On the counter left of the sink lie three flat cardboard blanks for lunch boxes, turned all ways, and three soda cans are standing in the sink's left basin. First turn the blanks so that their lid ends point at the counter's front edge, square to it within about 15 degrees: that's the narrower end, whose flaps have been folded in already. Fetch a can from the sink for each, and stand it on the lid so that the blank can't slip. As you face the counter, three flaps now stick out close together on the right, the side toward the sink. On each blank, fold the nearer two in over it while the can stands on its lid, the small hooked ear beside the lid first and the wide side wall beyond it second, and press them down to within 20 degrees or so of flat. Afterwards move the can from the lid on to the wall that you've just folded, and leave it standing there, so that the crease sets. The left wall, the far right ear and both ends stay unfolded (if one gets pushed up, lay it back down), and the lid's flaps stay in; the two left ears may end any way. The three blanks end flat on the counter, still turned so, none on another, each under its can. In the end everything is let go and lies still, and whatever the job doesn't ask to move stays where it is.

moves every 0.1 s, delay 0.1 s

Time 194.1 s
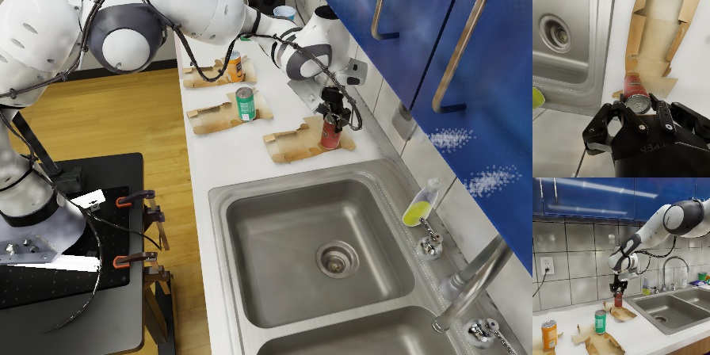C550 R549678446517598507455502589058e435573396

R503500500502499501530
R502500500501500501530
R500500501501500501530
R498500501500500501523
R496501501500500501514
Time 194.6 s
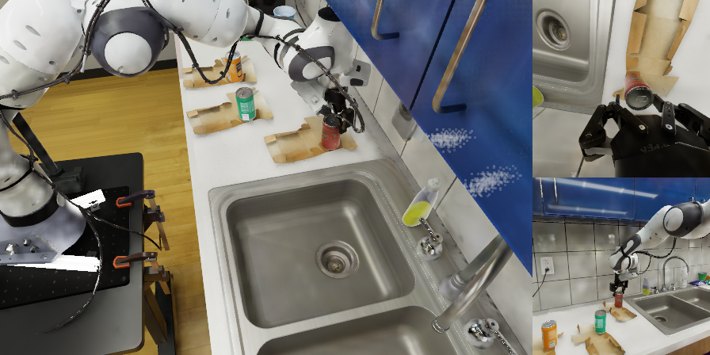C550 R550677446517598508454500589077e436574395

R496500501500500501506
R497500500
R497500499
R498500498
R498500498
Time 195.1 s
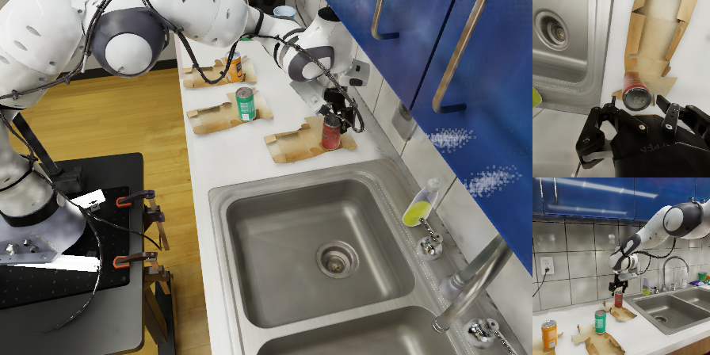C550 R550678447516598509454500589087e436574395

R499499499
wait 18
R496482498
R493463496
R489452495499500501500
R485449494
R480454493498500503500
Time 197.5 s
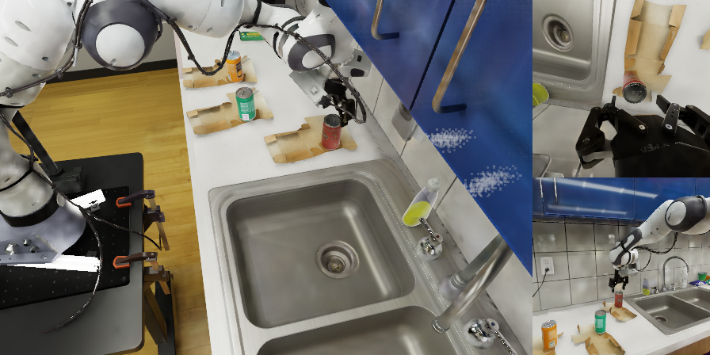C550 R549671446516598508454500589087e434570394

R476462493497500505500
R474467493497500506500
R474468494497500506500
R482479496498500504500
R489488498
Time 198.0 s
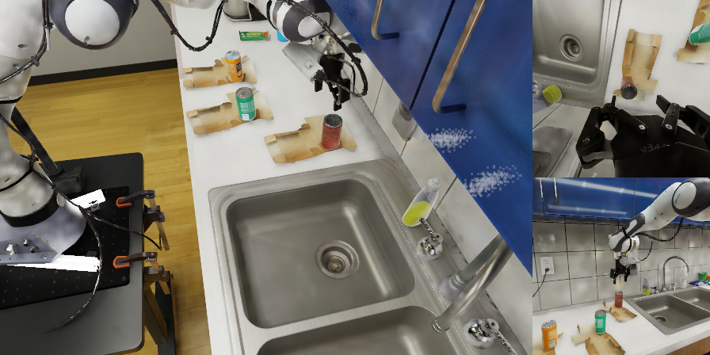C550 R541653444509599505454499589087e428559392

R496497500
R499503501
R501504502
R502502502
R503501502
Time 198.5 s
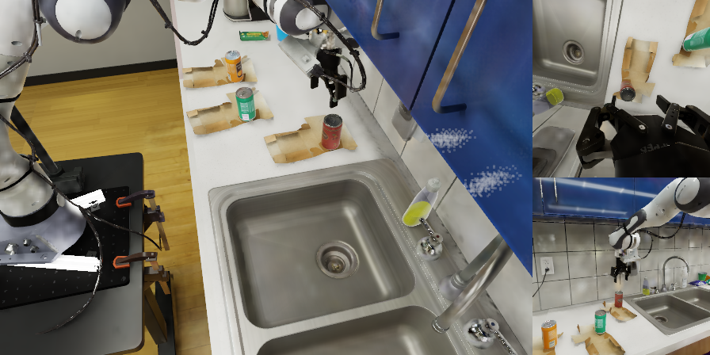C550 R538651443507600505453499589087e427557391

R503501502
R503501502
R503501502
R504501501
R504501501
R504501500
R504501500
R503501500
